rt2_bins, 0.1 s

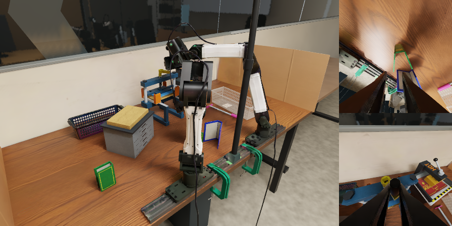R 498 -39 329, 90 -22 -38, -24 -97 1, 18. L 164 61 150, 0 0 -100, 70 -72 0, 33. Camera -414 679 646, 69 -55 -47, -62 -78 -1

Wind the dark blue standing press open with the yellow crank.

0 128 128 129 128 128 128 255 128 128 128 128 128 128 166
